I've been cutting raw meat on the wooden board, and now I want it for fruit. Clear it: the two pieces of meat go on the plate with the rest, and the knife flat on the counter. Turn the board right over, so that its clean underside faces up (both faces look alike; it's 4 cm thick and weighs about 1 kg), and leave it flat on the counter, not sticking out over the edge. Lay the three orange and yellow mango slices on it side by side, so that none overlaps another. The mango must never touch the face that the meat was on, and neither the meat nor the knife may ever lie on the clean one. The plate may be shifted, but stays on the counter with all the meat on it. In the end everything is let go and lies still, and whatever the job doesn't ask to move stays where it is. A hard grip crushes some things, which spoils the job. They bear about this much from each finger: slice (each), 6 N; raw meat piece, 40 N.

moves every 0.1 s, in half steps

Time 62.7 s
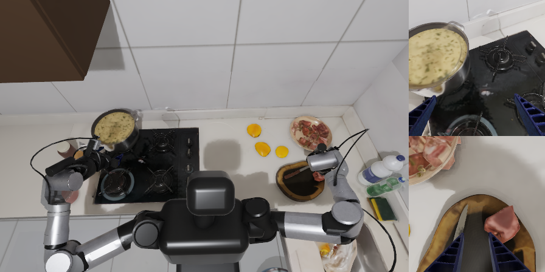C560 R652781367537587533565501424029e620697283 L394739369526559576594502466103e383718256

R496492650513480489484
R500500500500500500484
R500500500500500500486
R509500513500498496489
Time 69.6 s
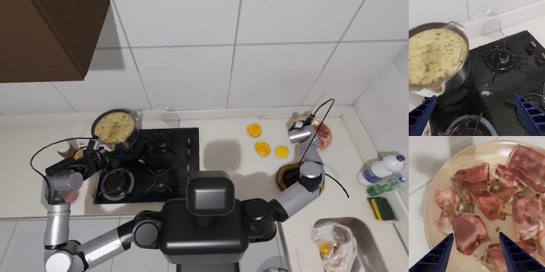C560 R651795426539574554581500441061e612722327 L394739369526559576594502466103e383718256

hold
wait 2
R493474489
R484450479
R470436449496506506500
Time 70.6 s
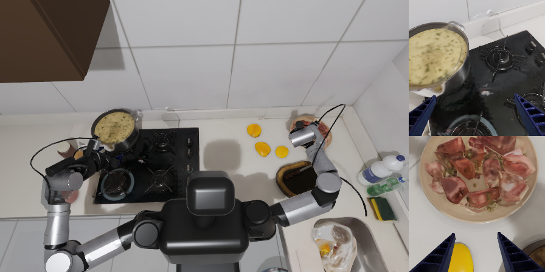C560 R640782400538584539569503428055e619709311 L394739369526559576594502466103e383718256

R449484384482524521495
R449484384484526521493
R451484384484526521495
R451486386484524521491
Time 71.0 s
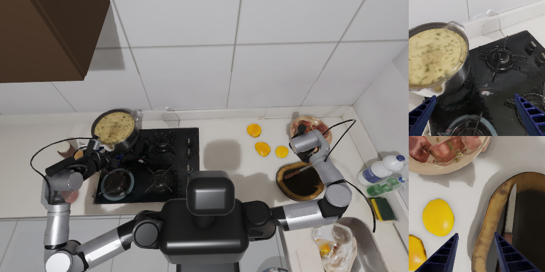C560 R631779375530593522553503415047e621704299 L394739369526559576594502466103e383718256

R453486386484524521494
R461488409487520515500
R471490434491514511500
R483494467496506506500
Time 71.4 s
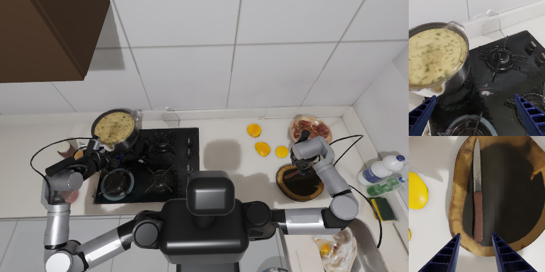C560 R624777358522597510541500409042e621701291 L394739369526559576594502466103e383718256

R497496490
hold
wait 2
R506526504
R511554509
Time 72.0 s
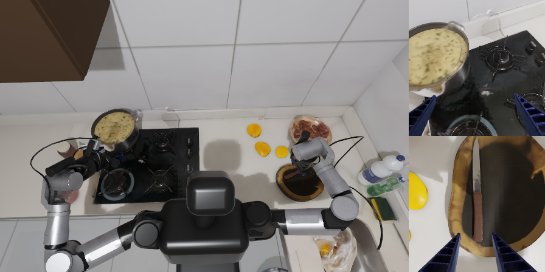C560 R624780359522597511541501409042e621701290 L394739369526559576594502466103e383718256

R516578503
R518584503
R516568499
R512550499
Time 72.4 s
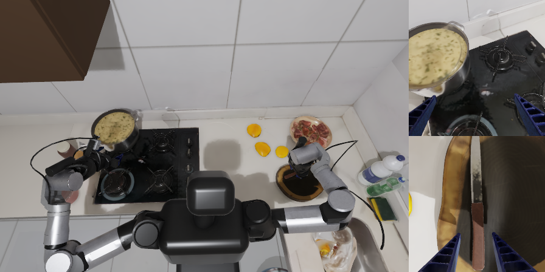C560 R627794360522597510541500409042e622703294 L394739369526559576594502466103e383718256

R508526501500502500492
R504510498500502500492
R502502498500502500484
R502502498500502500484
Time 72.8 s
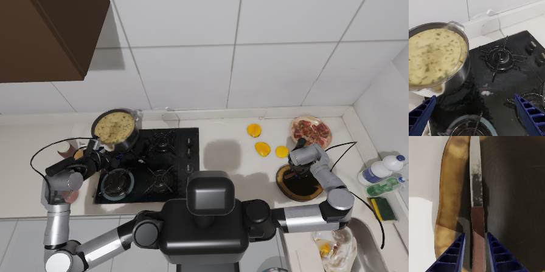C560 R627796360522597510541501409027e622704295 L394739369526559576594502466103e383718256

R502502498500500500484
R502502498500500500485
R502500498500500500488
R502500498500500500489
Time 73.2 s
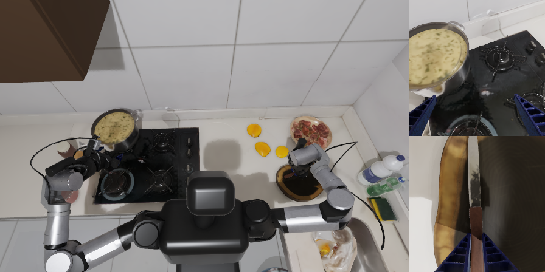C560 R627796360522597510541501409017e622704295 L394739369526559576594502466103e383718256

R500500498500500500493
R500500500500500500493
R502474498500500500493
R504448498
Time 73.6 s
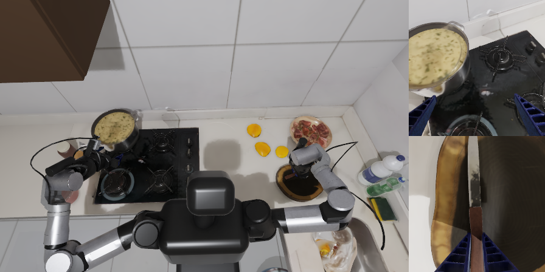C560 R628794359522597509541499409017e622703293 L394739369526559576594502466103e383718256

R535442493
R562452481
R599476462
R616494455
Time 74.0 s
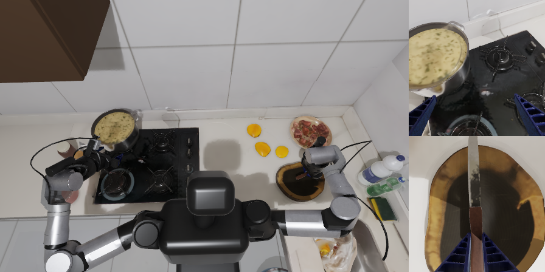C560 R643786354522597511542501409017e622701287 L394739369526559576594502466103e383718256

R627504444
R627504446
R627504448
R629504448
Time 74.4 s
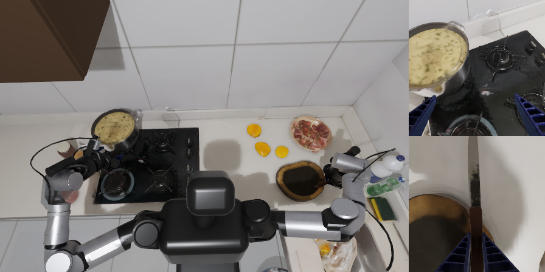C560 R668787343521597511542501409017e622702286 L394739369526559576594502466103e383718256

R606524456
R587542463
R546566480
R521580490
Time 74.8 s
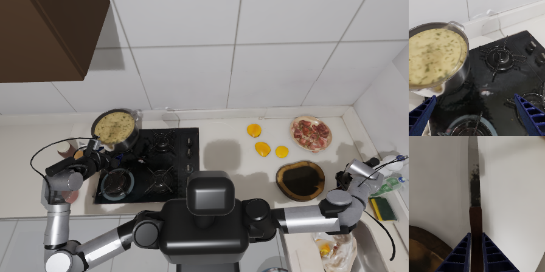C560 R682797338522597511541501409017e623706292 L394739369526559576594502466103e383718256

R500570496
R500548494
R500524498500500500520
R498510500500500500520
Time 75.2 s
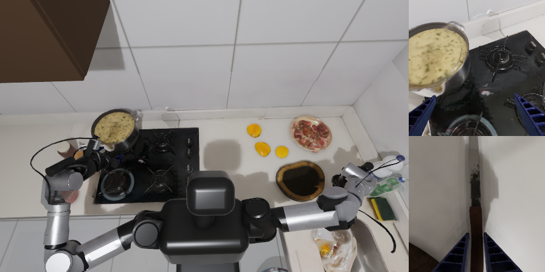C560 R683806337522597510540500409027e623709296 L394739369526559576594502466103e383718256

R498502502500500500514
R498502502
hold
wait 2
R498472502
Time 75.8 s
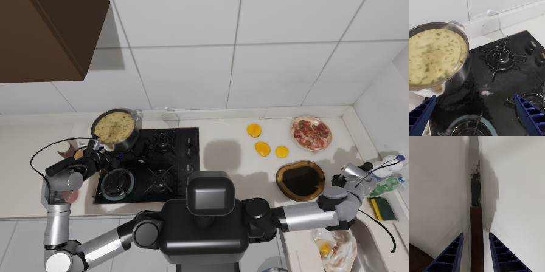C560 R682805337522597510541500409035e623708295 L394739369526559576594502466103e383718256

R498442502
R493422532502500498514
R483420557504500498514
R473448586506498496529
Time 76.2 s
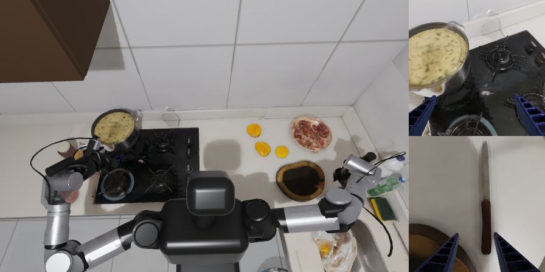C560 R681792343524597510540500408052e622706295 L394739369526559576594502466103e383718256

R470478594504498494522
R462494601504496496533
R466494600504498496522
R473494584502498494525
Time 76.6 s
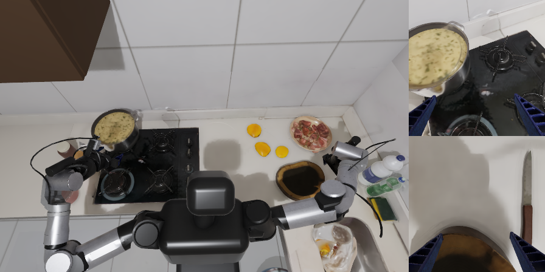C560 R674790362527596512541500409091e621708304 L394739369526559576594502466103e383718256

R476494570502498496515
R489494537502500498508
R499496514
R504498500
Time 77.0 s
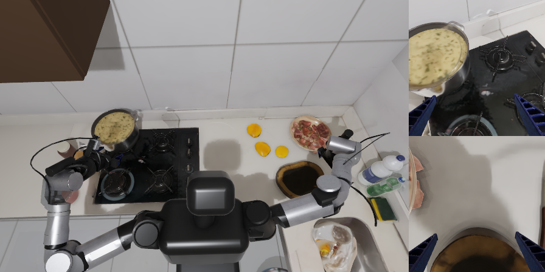C560 R672790369528595513541500409102e620710309 L394739369526559576594502466103e383718256

hold
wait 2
R498526500
R494552498
R489572491
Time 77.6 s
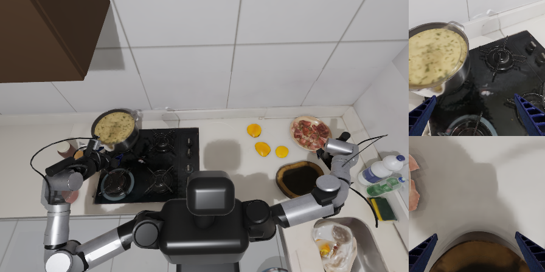C560 R672796369528595514541501409102e620711308 L394739369526559576594502466103e383718256

R487574491
R475548484
R466520479
R458502479
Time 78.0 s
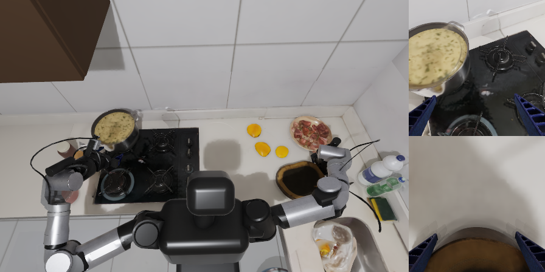C560 R667803366529595513540500409102e621710306 L394739369526559576594502466103e383718256

R446502476498498504500
R434504473495496508500
R430504470495498510500
R428502470497498510500
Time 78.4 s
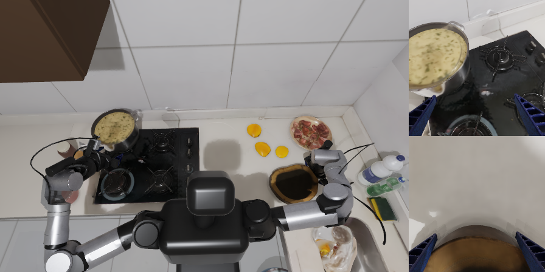C560 R655804361525596511541500409103e622707299 L394739369526559576594502466103e383718256

R430502470497498508500
R430502468495498508500
R428502468495498510500
R428502468495498510500
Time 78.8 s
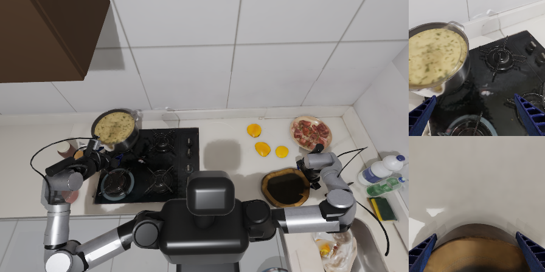C560 R642804354520598509541501409103e622705292 L394739369526559576594502466103e383718256

R430502468495498508500
R432502469497498508500
R432500469497498508500
R432500469495498508500
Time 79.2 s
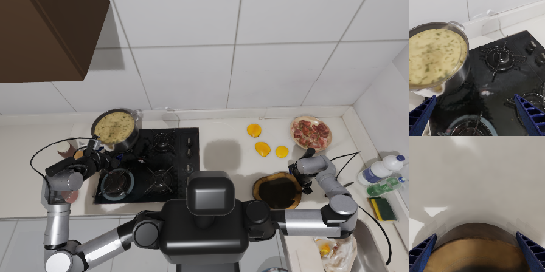C560 R629804348515599507541500409104e622703288 L394739369526559576594502466103e383718256

R430500470495498508500
R432500469497498508500
R432502467497498508500
R432502467495500508500
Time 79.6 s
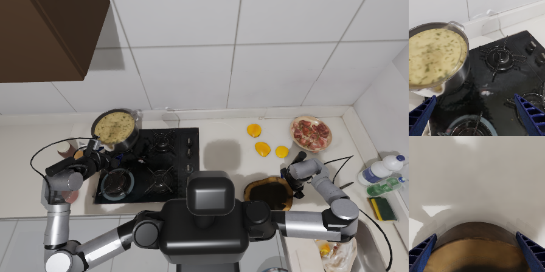C560 R616804342510599505541500409104e622702284 L394739369526559576594502466103e383718256

R432500469495498508500
R436500471497498508500
R440500471497498508500
R471482488
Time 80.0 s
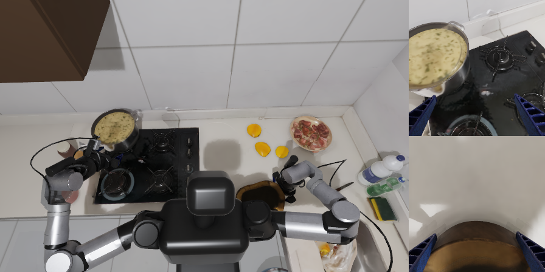C560 R605804336505600502542500409104e621701282 L394739369526559576594502466103e383718256

R500466502
R511436509
R506414504
R504418506
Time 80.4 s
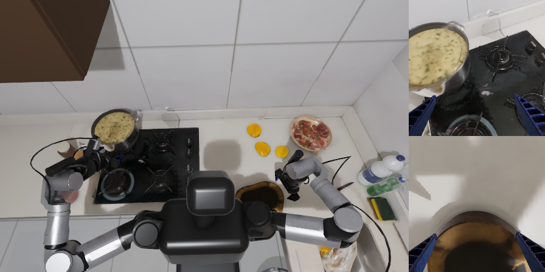C560 R605791337504600502542500409103e621700278 L394739369526559576594502466103e383718256

R502436506
R500466504
R500488504
hold
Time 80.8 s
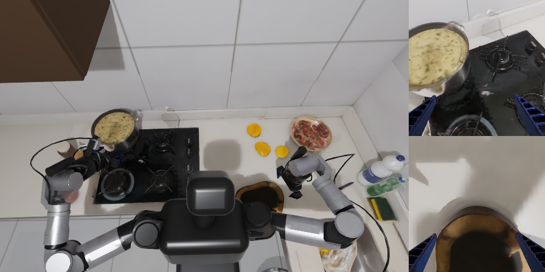C560 R606785337505600503542500409103e620700276 L394739369526559576594502466103e383718256

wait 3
R502500496e500500498
R503502488498500502500e498500494
R504508476496500504500e499500488
R507512464493500507500e497500482
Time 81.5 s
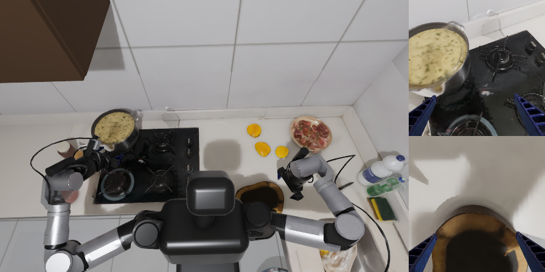C560 R606785334503600501543500410103e620700274 L394739369526559576594502466103e383718256

R508514454491500511500e494500473
R508516446491500513500e493500467
R505518436491500515500e491500461
R502518430493500517500e488500455
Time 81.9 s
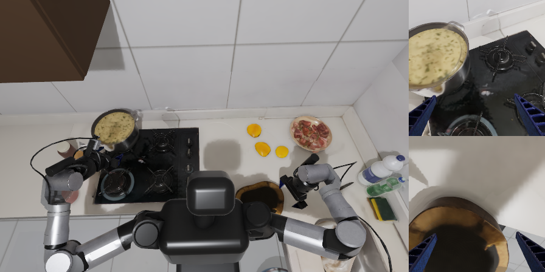C560 R607788323492600496544499410103e618700267 L394739369526559576594502466103e383718256

R498518426494500522500e484500451
R492516423496500524500e480502448
R488516423498502526500e478504446
R480514424502504528500e472504444
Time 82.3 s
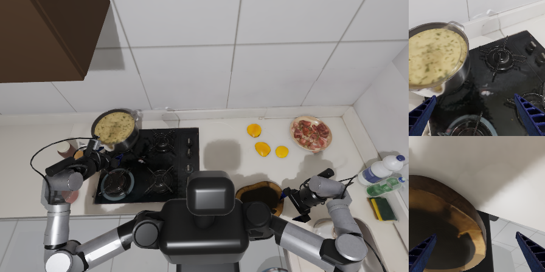C560 R605791308475597494545507411103e614700256 L394739369526559576594502466103e383718256

R474512426508506531500e469504441
R469510431512506531500e463506439
R467510437516508529500e461508441
R462506445522510528500e455508440
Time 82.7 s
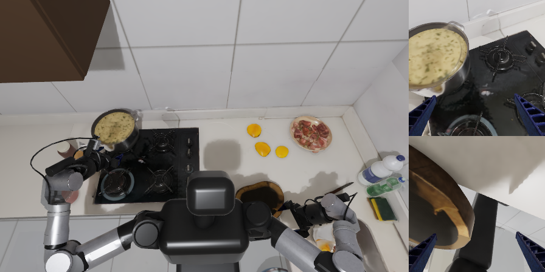C560 R598792295454589506539526412103e606702243 L394739369526559576594502466103e383718256

R460504453526512526500e450508442
R459502461528514522500e448510446
R460502469533516519500e444512447
R464500477535518515500e442512451
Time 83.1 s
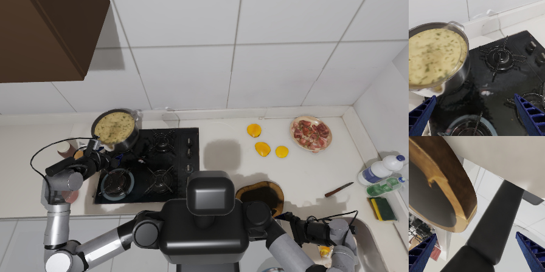C560 R591792289444578527528548417103e597704233 L394739369526559576594502466103e383718256

R465498481535520513500e441514455
R469498487537520509500e439514459
R475498492538522503500e439514465
R478498494536522499500e438514469
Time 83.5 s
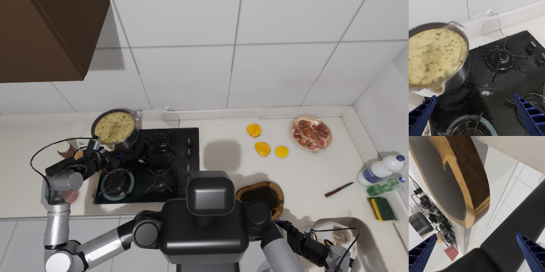C560 R584791287446562558514574434103e583707224 L394739369526559576594502466103e383718256

R482498495532522497500e440514473
R486498499530524496500e444514477
R490498499529524494500e447514482
R494498500525522492500e449514484
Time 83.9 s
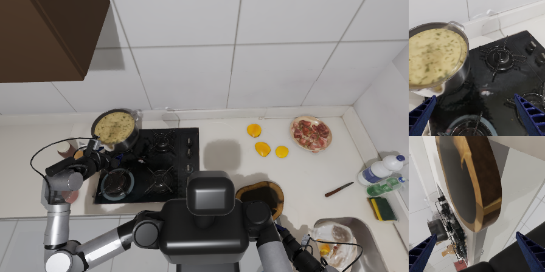C560 R582790287460548578509587451103e572710219 L394739369526559576594502466103e383718256

R496498500521520492500e455512488
R498500500519518491500e461510491
R498500498515516493500e466508493
R498500498510514495500e472506496
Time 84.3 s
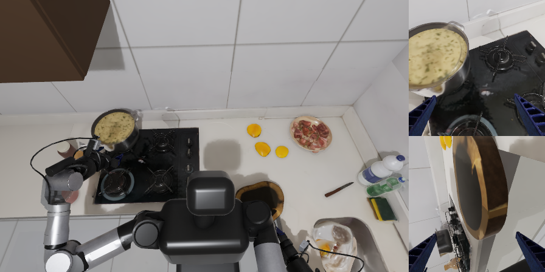C560 R582790287472539588509592462103e564712218 L394739369526559576594502466103e383718256

R498500498508510495500e480504496
R498502498504506498500e488502499
Re496500500
hold
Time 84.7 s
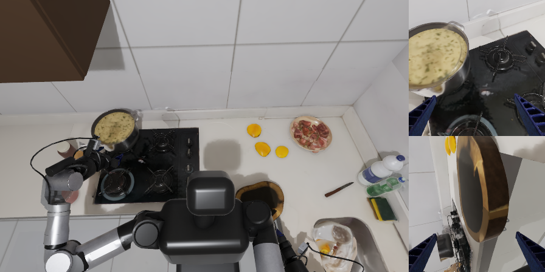C560 R582790287476537590510593464103e562714217 L394739369526559576594502466103e383718256

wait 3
R501518518502502500500
R503536536
R498542552506500500500
R494540556506498502500e514556497
